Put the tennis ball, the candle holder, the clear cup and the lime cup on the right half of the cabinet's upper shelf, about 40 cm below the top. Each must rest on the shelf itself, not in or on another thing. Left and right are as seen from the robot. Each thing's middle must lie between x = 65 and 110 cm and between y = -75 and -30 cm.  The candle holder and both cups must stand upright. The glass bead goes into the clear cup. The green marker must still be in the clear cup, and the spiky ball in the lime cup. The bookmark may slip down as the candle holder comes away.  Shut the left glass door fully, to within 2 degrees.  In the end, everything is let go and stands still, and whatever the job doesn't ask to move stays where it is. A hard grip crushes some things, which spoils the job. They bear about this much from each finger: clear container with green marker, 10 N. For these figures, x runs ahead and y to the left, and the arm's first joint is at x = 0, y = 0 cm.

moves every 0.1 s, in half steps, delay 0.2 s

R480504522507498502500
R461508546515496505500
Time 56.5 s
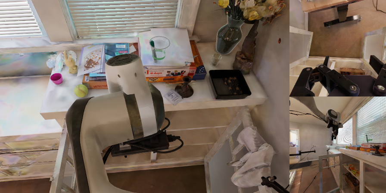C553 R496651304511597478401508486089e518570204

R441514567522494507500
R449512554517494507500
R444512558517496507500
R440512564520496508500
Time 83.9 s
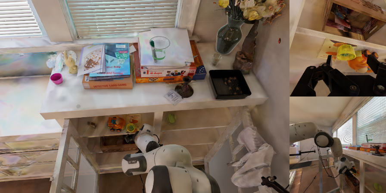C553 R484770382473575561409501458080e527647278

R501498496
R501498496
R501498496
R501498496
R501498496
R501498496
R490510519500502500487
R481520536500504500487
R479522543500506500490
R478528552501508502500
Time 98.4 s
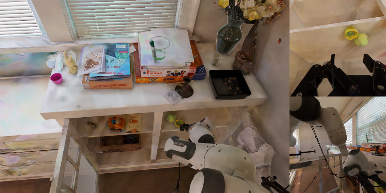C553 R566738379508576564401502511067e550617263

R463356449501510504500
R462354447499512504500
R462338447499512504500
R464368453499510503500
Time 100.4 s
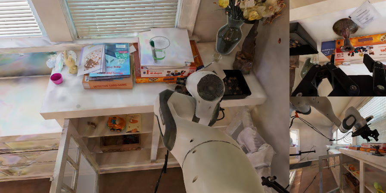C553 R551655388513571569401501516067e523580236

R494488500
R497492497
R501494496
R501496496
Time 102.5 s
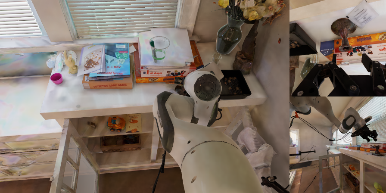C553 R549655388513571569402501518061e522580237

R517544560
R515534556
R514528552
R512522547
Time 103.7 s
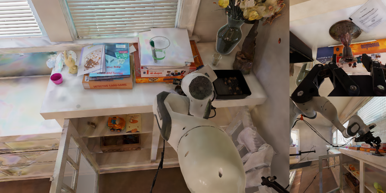C553 R551667398513571569402501518061e524588248

R510506522
R510506522
R507508521
R507508519
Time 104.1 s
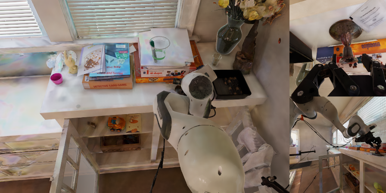C553 R551667399513571569402501518061e524589249

R505506515
R503504509
hold
hold
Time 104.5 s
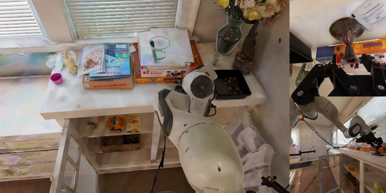C553 R552668401513571569402500518061e525590251

R497498497
R498498494
R498498494
R498498494
R498498494
R498498494
R498498494
R498498494
R498498494497500499460
R498498494497500499460
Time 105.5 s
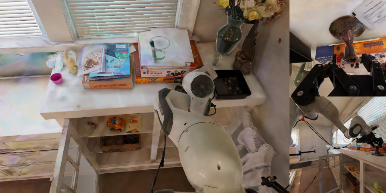C553 R552669402513571570401500517061e525591251

R498500494497500499460
R500500494497500499460
R502502493497502499460
R502502493498502501460
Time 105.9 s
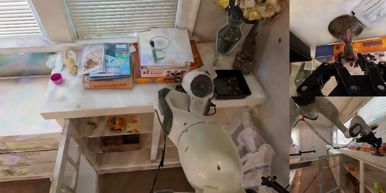C553 R552668402512570570401501517041e525591251

R518502490498502501460
R535500486
R552498478
R563496474
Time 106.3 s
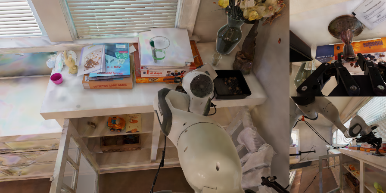C553 R552668402513571570402501517041e525591251

R561486462
R552480456
R539476459
R525446457
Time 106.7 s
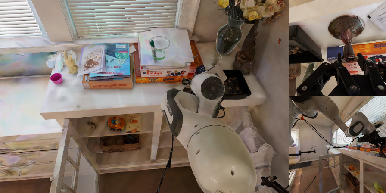C553 R562668397514571569402502519041e528589249

R517420458
R508428468
R501448478
R496472489
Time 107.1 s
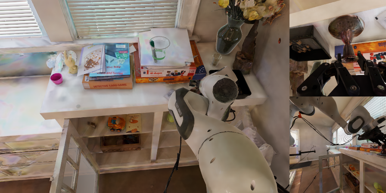C553 R567662392514571568402502519041e530586243

R497490497
R499496503
R502494506
R505492507
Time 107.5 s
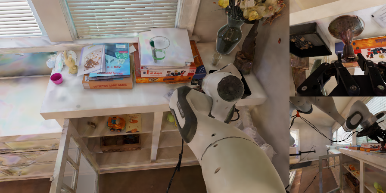C553 R567658389514572568402501519041e529583239

R505492507
R503492508
R501492508
R501492508
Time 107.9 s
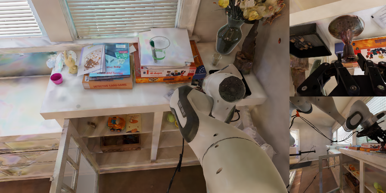C553 R567658389513572568402501518041e530583239

R502496506
R501498504
hold
hold
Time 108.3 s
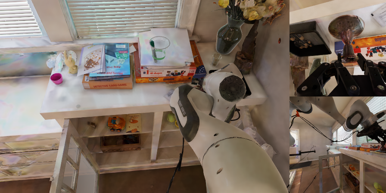C553 R567657389513571569402501518041e530583239

hold
R510506473500506500490
R519508445500510500490
R526512417498516501490
R519510421498514501490
R518516411498516501490
R516524407498518501490
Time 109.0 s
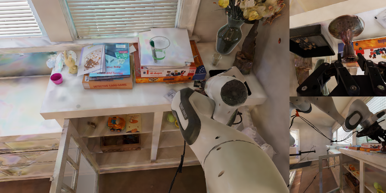C553 R570658385515571569402501521041e530582237

R518536400496520501490
R518558413497518503490
R515574429497514503490
R512584445497512503490
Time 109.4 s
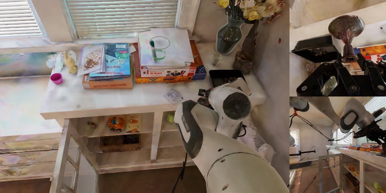C553 R575662375521572566404502528041e529579232

R513592464499510503490
R516598479499508503490
R519602493501508502490
R513576500501506504490
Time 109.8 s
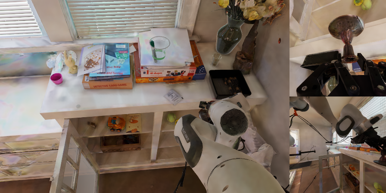C553 R577672367523573564405502532041e529579232

R512576504501506502490
R511578507
R514586510
R512568511
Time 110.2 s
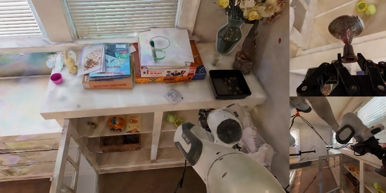C553 R579686366524574563406502534041e533583239

R515574512501504502490
R518578515
R518588515501504502490
R514570516
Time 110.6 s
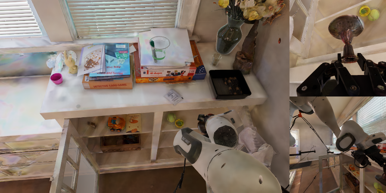C553 R581696365525575562406502535041e535587244

R514574516
R515578518501502502490
R516588516
R514570514
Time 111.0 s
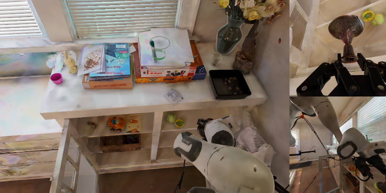C553 R583707366525575561407502537041e539593250

R514576516
R514580516502500499490
R515590518
R512572517
